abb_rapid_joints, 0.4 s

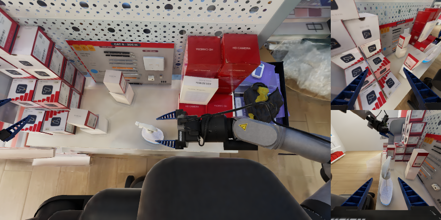R joints -47 -70 66 -127 53 -19 17, 248 46 222, -1 94 -34, 100 1 0, 75. L joints 51 90 20 -68 5 -72 24, 291 534 271, 75 -52 -42, -57 -82 0, 98. Camera 145 21 838, 28 1 -96, 4 -100 0
T_ROB_R: MoveAbsJ [-46.8,-69.6,65.5,-126.8,52.8,-19.1,17.2], vmax, fine, tool0;
T_ROB_R: g_MoveTo 74.9;
T_ROB_L: MoveAbsJ [51.2,89.8,19.8,-67.9,4.9,-71.7,23.5], vmax, fine, tool0;
T_ROB_L: g_MoveTo 97.9;

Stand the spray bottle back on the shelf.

T_ROB_R: MoveAbsJ [-33.3,-83.2,46.9,-130.0,36.1,-30.8,5.3], vmax, fine, tool0;
T_ROB_R: g_MoveTo 100.8;
T_ROB_L: g_MoveTo 98.7;
